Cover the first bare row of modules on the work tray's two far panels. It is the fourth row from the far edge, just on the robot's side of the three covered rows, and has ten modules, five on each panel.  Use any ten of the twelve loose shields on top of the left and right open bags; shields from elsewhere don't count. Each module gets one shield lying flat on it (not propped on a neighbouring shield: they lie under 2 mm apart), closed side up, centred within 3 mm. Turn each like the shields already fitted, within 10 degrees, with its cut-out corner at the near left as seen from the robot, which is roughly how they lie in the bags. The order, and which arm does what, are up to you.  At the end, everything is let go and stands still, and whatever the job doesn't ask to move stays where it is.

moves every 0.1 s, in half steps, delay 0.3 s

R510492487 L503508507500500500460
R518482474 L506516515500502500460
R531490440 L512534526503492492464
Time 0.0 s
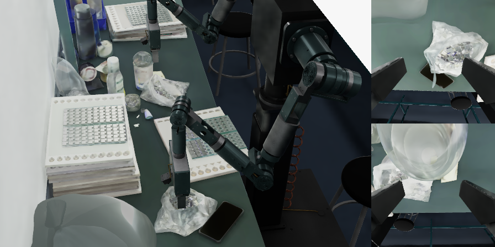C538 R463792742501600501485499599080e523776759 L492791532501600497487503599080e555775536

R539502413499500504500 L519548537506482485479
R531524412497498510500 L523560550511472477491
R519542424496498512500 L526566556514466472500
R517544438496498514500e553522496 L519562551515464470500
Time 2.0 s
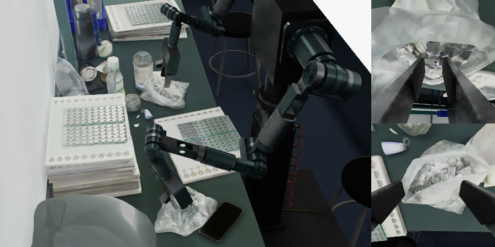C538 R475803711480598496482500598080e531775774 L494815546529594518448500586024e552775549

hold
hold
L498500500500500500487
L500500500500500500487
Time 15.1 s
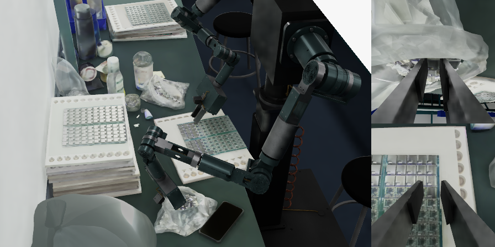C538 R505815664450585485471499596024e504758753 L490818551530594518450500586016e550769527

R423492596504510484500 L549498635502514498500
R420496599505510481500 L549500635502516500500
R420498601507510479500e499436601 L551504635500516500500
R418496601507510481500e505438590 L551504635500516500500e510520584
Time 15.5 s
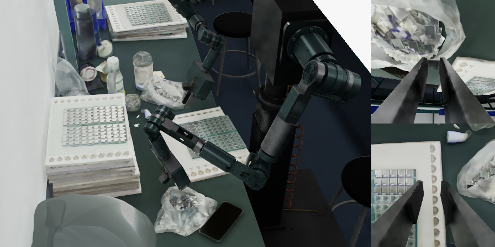C538 R495808678458590488473500596024e500750768 L495810567531594517454499589016e549772534

R423496596505510482500 L551502635500514500500e508514582
R427498594505510482500 L550500637500512500500
R437506584504508486500 L548502626500512500500
R447512573503506490500 L545504618500510500500
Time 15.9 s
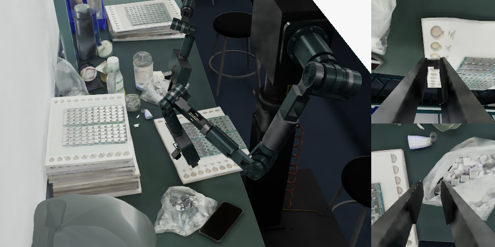C538 R480808698472596493479501598024e501738788 L505810595532594513464500593016e551776550

R472526552503502494500 L537524580e501500520
R488538537 L531544547e505504491
R499534518 L520544513
R504526511 L516532504
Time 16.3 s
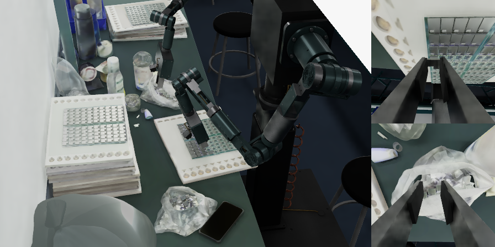C538 R468810714481598497483500599024e504732798 L515811620533594511471499596016e552777564

R503514505 L506516499
R502504502 L502504498
hold
hold
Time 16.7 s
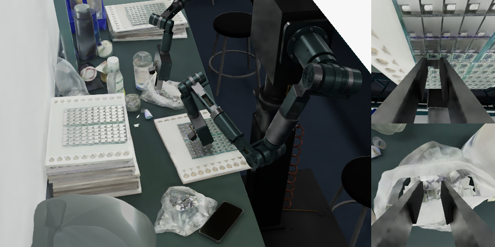C538 R467815717481598497483500599024e506733801 L519819624533594510471500596016e554778562

R500520498498498502500 L500508500
R501540496495496503500 L500514500
R504528499 L502508498
R504508501 L502502500
hold
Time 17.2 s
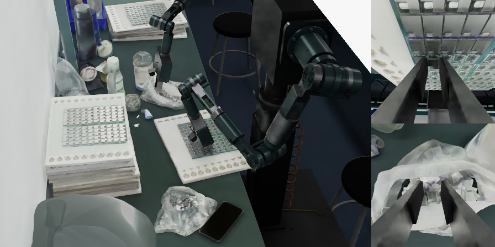C538 R467818717480598495482501598024e507734801 L519820624533594510471500596016e554778562

hold
R504500499
R507498497
R504498499
hold
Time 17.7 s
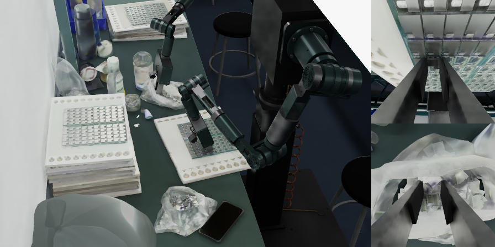C538 R467820717479598494481502598024e508735801 L519821624533594510471500596016e554778562

hold
hold
R500500498500500502487 L500500500500502500514
R500500500500500502487 L498500500500502500511
R502500500500500500494
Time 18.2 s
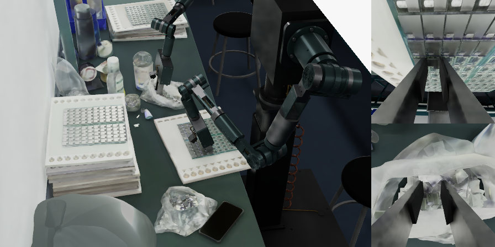C538 R467820717479598495481501598024e508735801 L519821624533594510471500596016e554778562

R502500500500500500495
R500500500500500500495
R500500500500500500505
hold
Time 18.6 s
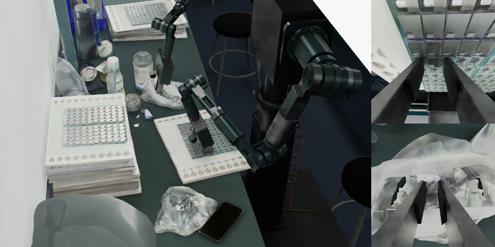C538 R467820717479598495481501598016e508735802 L519821624533594510472500596027e554778562

R498492498 L500480500
R494482497498500502500 L500462500
R503452492 L486446474502498502500
R516426490500498500500 L474436446500496502500
R539448439500496500500 L455460406497490506500e477488434
R562478394500494502500 L443488382497486510500e488490407
R578496370500492500500 L439500368494482511500
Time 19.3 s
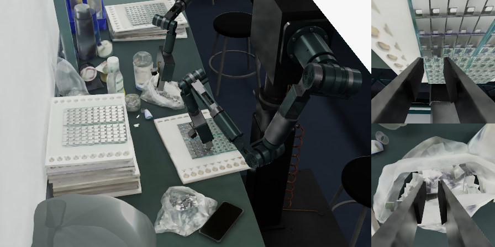C538 R470814716479598494481502598016e507734800 L518812620533594510472500596027e553777560

R576502370500492498500 L442498372494482511500
R578504370500492498500 L443498370494482511500
R580504370500492498500 L441498370494482513500
R575506378500492498500e504556367 L445502379494484511500
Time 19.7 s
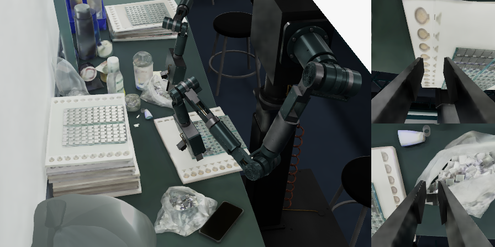C538 R482809696479598494478501598016e500739785 L506809596525596510462500592027e551775545

R570508385500494500500e517552375 L452506390497488508500e509488453
R555528413 L466526418497492504500e513494470
R539544439 L478542444
R523540467 L489538466
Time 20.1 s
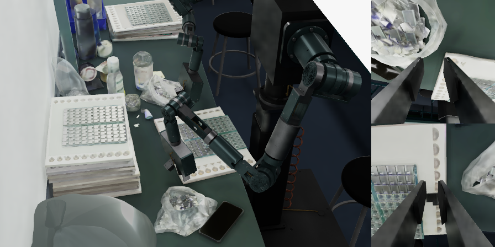C538 R497811671480598495473500596016e498749759 L494809571516598510451499587027e552773530

R515528480 L495528479
R507514493 L497514491
R502504498 L500504498
hold
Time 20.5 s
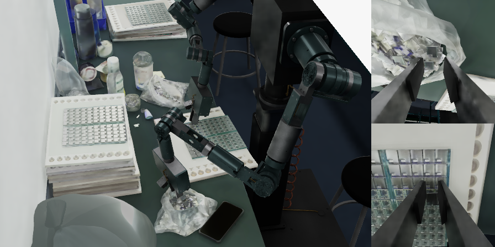C538 R504818659480598494472500596016e501755747 L490816560514599509449499586027e554772525

hold
R500506498 L498520498
R501512494 L495538495502500500500
R503508496 L499526496
L502508498
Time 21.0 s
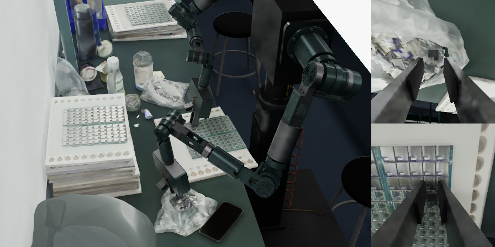C538 R504819659480598495473500596016e502756746 L489818559515598509449499586027e555772525

hold
hold
R498500500500498500514 L500500498500500500484
R500500500500498500508 L500500498500500500484
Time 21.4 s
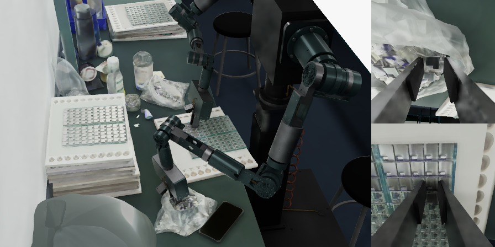C538 R505821658480598494473500596016e502756746 L489821559514598510449498586027e556772525

L500500500500500500493
L500500502500500500495
L500500500500500500495
L500500500500500500495
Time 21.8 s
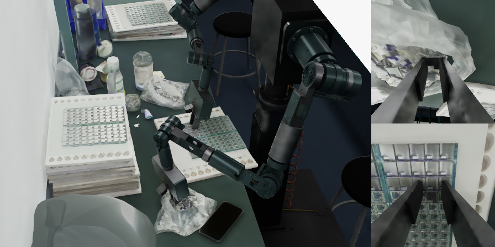C538 R505821658480598494472500596025e502756746 L489822559514598510449499586016e556772525

L500500500500500500505
R500484500 L496490499
R500466500 L492482497
R488448514 L492454501
R477436529500502498500 L493428505500502500500
R459454559 L516446557500508502500
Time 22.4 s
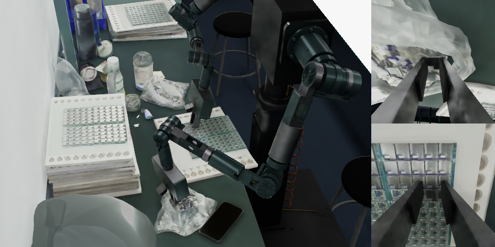C538 R505819659480598495472500596024e502755746 L489821558515598510449499586016e555772525

R445478581500504498500 L541476605500510502500
R437494598502506498500e501488601 L556496628502514500500
R435496599500506498500e509486602 L556500628500516500500
R438500602501506496500 L557502630500516498500e508526584
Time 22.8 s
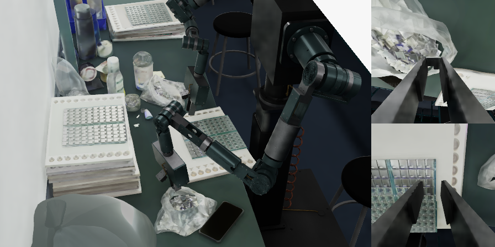C538 R500809667482598494473500596024e498751754 L491810566514599509452499588016e552771528

R436500604503506496500 L557502630500516498500e509522588
R437500598503506496500 L557502630500514500500
R439502594503506496500 L557502630500514500500
R449510581 L555506619500512500500
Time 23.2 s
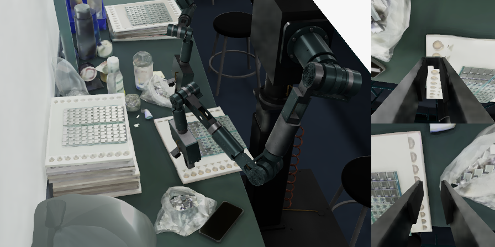C538 R487808688484599496476500597024e500746775 L502810592516598507462500592016e553776543

R455518570500504498500 L549510608502508500500
R468528552 L537528580
R478536539 L524544554
R489530521 L516538529
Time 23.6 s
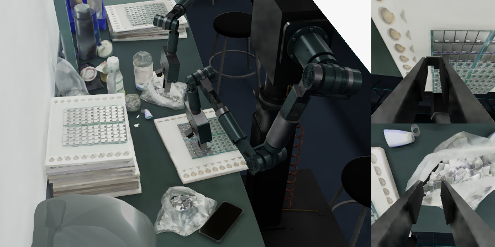C538 R475809705486599497479500598024e503740790 L514811618516599505470500595016e554778559

R494522513 L510528516
R497512508 L505514507
R500504502
hold
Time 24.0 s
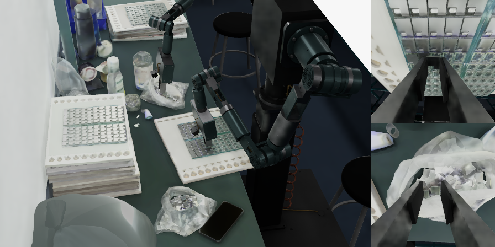C538 R471815711487599497480501598024e506740795 L518819628516598506471499596016e557780564

hold
R499520504 L502506502498500500500
R499538506 L504512503
R501526504 L502508502
R502508500
